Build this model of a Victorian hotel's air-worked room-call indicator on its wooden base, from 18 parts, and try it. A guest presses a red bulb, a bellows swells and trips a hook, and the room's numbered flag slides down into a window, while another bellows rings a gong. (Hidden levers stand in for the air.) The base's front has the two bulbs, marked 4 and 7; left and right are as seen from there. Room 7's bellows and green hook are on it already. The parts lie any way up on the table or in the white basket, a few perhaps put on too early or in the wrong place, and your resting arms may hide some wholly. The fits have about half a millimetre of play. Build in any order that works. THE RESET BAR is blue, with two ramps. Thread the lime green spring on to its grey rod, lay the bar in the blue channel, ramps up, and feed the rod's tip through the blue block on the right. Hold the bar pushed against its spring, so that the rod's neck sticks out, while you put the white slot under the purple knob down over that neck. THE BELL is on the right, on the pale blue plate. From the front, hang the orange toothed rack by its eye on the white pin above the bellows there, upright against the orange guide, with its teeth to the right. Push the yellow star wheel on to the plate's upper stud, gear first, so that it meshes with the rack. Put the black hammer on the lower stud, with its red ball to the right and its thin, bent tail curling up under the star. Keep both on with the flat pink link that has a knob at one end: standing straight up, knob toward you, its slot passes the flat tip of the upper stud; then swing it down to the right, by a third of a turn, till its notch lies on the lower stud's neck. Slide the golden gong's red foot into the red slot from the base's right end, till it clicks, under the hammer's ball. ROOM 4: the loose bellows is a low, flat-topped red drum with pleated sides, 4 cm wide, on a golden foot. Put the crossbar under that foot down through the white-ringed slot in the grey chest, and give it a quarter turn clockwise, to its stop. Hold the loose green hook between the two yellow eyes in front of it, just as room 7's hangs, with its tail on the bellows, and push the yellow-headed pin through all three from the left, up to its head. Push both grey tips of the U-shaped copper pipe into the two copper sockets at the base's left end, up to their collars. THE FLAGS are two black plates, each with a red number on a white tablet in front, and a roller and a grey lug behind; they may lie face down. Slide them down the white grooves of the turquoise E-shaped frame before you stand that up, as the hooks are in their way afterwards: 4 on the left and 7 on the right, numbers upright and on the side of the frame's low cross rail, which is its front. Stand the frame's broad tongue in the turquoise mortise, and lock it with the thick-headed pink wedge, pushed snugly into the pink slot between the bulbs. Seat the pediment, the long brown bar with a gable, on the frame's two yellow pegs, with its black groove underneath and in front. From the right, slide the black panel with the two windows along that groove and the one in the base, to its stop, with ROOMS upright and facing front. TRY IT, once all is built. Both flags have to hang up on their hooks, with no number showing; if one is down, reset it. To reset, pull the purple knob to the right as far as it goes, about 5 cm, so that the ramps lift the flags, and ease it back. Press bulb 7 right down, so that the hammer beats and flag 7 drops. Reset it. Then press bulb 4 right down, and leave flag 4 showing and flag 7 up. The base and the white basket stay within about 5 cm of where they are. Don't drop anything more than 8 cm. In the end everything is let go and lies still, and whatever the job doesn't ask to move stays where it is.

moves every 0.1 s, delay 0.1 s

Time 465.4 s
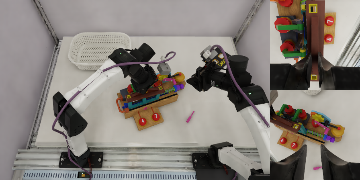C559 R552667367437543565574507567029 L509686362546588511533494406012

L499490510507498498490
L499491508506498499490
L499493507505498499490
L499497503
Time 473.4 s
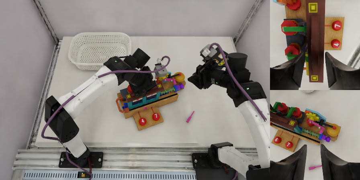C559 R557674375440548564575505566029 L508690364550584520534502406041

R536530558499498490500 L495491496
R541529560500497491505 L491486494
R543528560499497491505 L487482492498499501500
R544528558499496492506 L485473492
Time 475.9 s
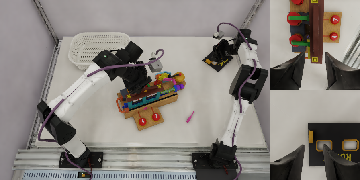C559 R609725439453571552574499567039 L502679362551584521535502406041

L501503501
L501503501
L501503501
L500503501
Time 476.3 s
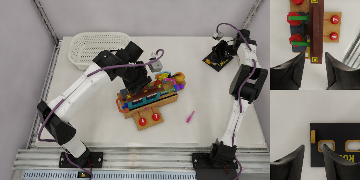C559 R609726439453571552574500567039 L502679362551584521535502406041

R501498500 L500502501
R501497501 L501502501
R502497502 L501502501
R502496502 L500502501
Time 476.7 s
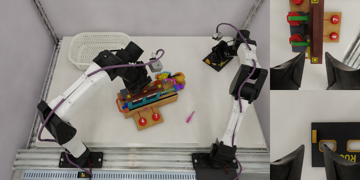C559 R608726438452572551574501567039 L503680362550584521535502406041

R502496502 L500500500
R502497502
R501497502
R501498501
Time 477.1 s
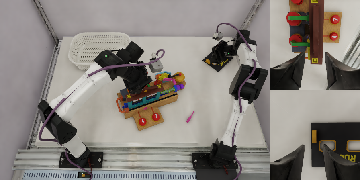C559 R609726438452572551574501567039 L503680362550584521535502406041

R501498501
R501498501
R501498501
R499505506502500500500
R497512511503500499500
R494518512
R491524510
R489528506499500501500
R490530502497501501500
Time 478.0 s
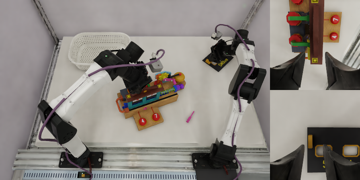C559 R607728442453570554573496569039 L503680362550584521535502406041

R493527498496502501500
R496523496495502501500
R497517495496502501500
R498514496496502501500
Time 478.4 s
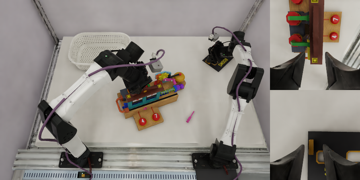C559 R606731443452570553572497569039 L503680362550584520535502406041

R498513496496502501500
R498513496496502501500
R498512496497502501500
R498511496497501500461
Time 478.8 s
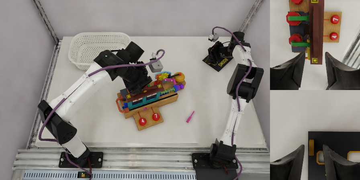C559 R606733443452570553573499568039 L503680362550584520535502406041

R499507497498501500461
R501501500500500499475
R502500500500500499491
R502500500500500499491
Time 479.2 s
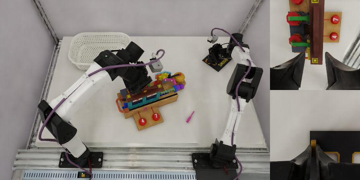C559 R605735442452571552573500568010 L503680362550584521535502406041

R501500500500500499491
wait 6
R501497499
R501495499499500500491
R501491498
R501488498498500500491
R502480495498499500491
R502472494498497500491
R501471485503491498491
R500471476507485495491
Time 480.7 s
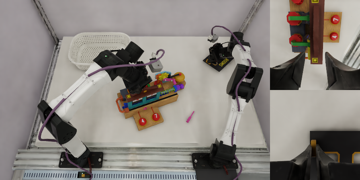C559 R605731440452573549573501569010 L503680362550584521535502406041

R493483451505480496491
R490481433504477498491
R486475419503477501491
R485473416503477503491
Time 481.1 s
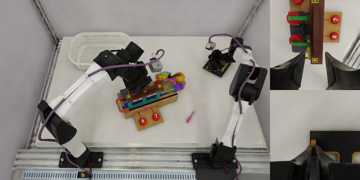C559 R603734422448577537559500581010 L503680362550584521535502406041

R483465418504477505491
R481457422506477506491
R484466439509481506491
R487478453511486506491
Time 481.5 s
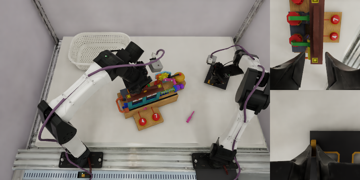C559 R599729398441577525542502591010 L503680362550584521535502406041

R488497468508491507491
R489510477505495507491
R492504491505497506491
R494495500506499505491
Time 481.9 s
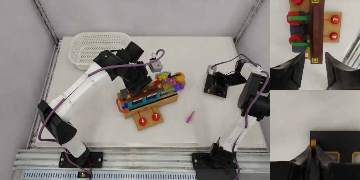C559 R597734388437575521535502594010 L503680362550584521535502406041

R496488504506500505491
R496488502505500505491
R495488501504500506491
R495488501504500506491
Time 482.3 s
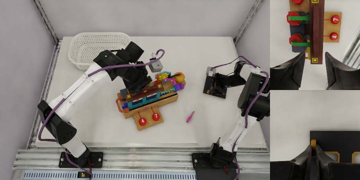C559 R597734388437575522534501594010 L503680362550584521535502406041

R496489500504500505491
R497490500503500504491
R498491500502500502491
R498493500
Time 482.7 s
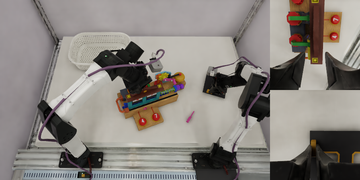C559 R596732389434571525534499594010 L503680362550584521535502406041

R499496500
hold
hold
hold
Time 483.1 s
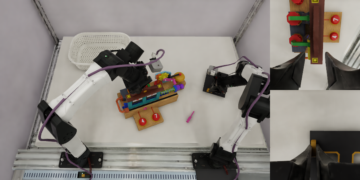C559 R596731389434571525534499594010 L503680362550584521535502406041

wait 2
R501504501
R501506501
R501509501
R501512501
R500514501
R498517500
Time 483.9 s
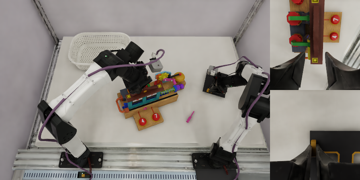C559 R596731389434571525534499594010 L503680362550584521535502406041

R498516499
R498514499
R499512500
R499512500
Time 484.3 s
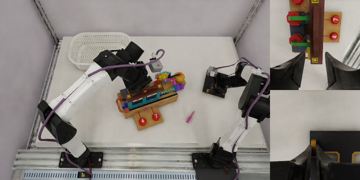C559 R596732389434571526534498594010 L503680362550584521535502406041

R499512499
R500511498
R499510498
R500507498
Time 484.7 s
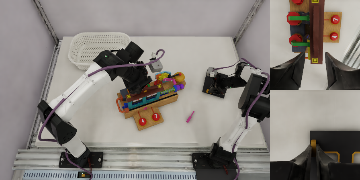C559 R596734389434571525535499594010 L503680362550584521535502406041

R500503499
R500500500
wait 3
R500500500500500500520
R500500500500500500520
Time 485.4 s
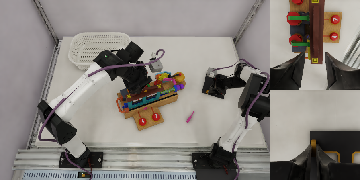C559 R596734389434571525535499594011 L503680362550584521535502406041

R500500500500500500518
hold
hold
hold
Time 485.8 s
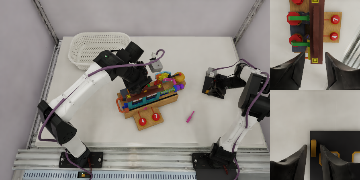C559 R596735389434571525535499594029 L503680362550584521535502406041

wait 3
R503495497
R505491494499500501500
R509482490498499501500
R512472488
R521463491495505500500
R527457494493511500500
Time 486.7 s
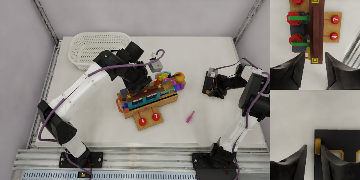C559 R597731386433570522535504593029 L503680362550584521535502406041

R523464495484520500500
R516473493476527501500
R508483492469533502500
R505490491466538502500
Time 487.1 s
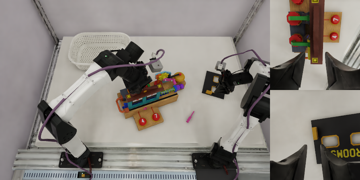C559 R602725386436573523553520583029 L503680362550584521535502406041

R503494493464541502505
R502498494464543502505
R500498497465543502505
R499499499466544501500
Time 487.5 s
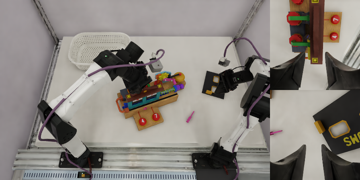C559 R602724383442579520577545546034 L503680362550584521535502406041

R500498503468545500500
R500497505469546499500
R501496507471546499500
R502496509472547498500
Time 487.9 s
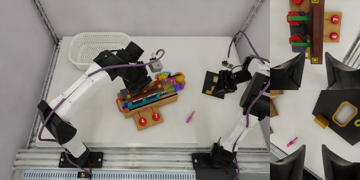C559 R600725381447584516584554495035 L503680362550584521535502406041

R503495510473548498505
R503495512474548497505
R503495513475549497505
R504495513476549496500
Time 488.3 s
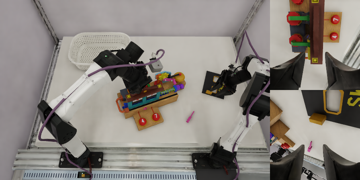C559 R599724382454588513570545445040 L503680362550584521535502406041

R505495513477550496500
R507494513478550495500
R508494512479551495500
R509493510480551494500
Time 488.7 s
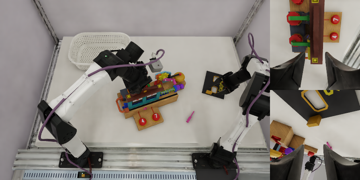C559 R599725385461591511537526411040 L503680362550584521535502406041

R510493509481551494500
R510492507483551493500
R510493506486547493500
R510495505489542493500
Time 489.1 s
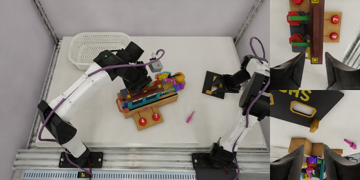C559 R600726387468594509493507400040 L503680362550584521535502406041

R508501502492531494500
R505508499495521494500
R504505498498512495500
R504500499500507495500
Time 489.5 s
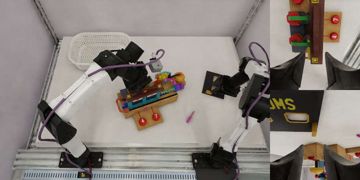C559 R600729387471595507469497405040 L503680362550584521535502406041

R506493502502504495500
R507491502503502495500
R506491500502501495500
R505491500502501495500
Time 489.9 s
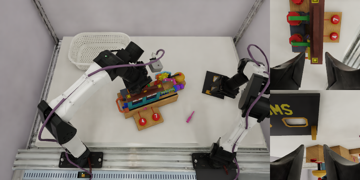C559 R600729387472596508466498406040 L503680362550584521535502406041

R504492499502501496500
R503495499
R501499499
R500502499
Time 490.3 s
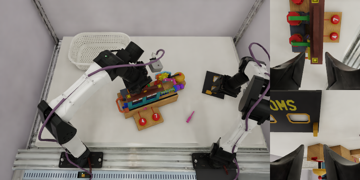C559 R602726388476597510465501406040 L503680362550584521535502406041

R500503499
R499503499
R500503499
R500503499
R500502499
R500502500
R500502500
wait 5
R500502500
hold
hold
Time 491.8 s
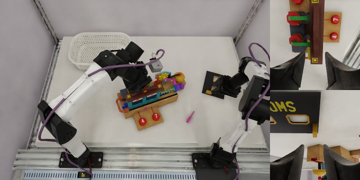C559 R602727387476597510465500406040 L503680362550584521535502406041

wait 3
R499508503
R499516505502500499500
R497522504
R495524501500499500500
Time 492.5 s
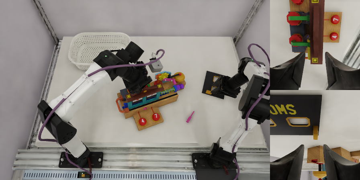C559 R602731388476597510465501406040 L503680362550584521535502406041

R494520501
R494518501500500500500
R495511500
R497506501
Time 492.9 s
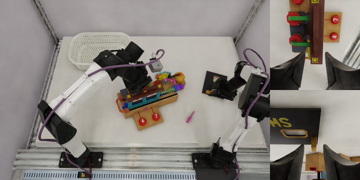C559 R600736387476597509466500406040 L503680362550584521535502406041

R498502502
R498501501
R498501500
R498501500
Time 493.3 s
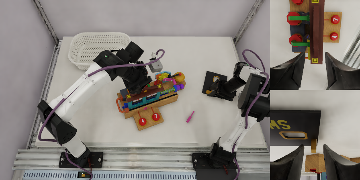C559 R600737387476597509466501406040 L503680362550584521535502406041

R498501500
R498501499499500501460
R499500499499500501460
R500500499499500500474
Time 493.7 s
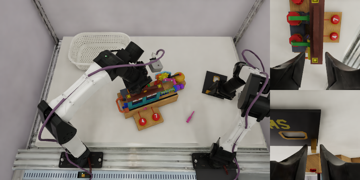C559 R600737387476597509466500406010 L503680362550584521535502406041

R500500500500500500491
R501500500500500500491
R500500500500500500491
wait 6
R499492499499499500491
R499484497499498501491
R497471501505491498491
R496458506512485496491
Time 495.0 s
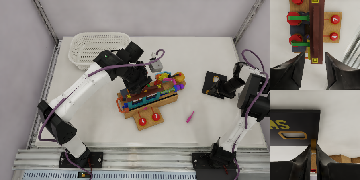C559 R599736387475597508466499406010 L503680362550584521535502406041

R493450509522475492491
R490444514532468488491
R488447513537463485491
R485458507538461484491
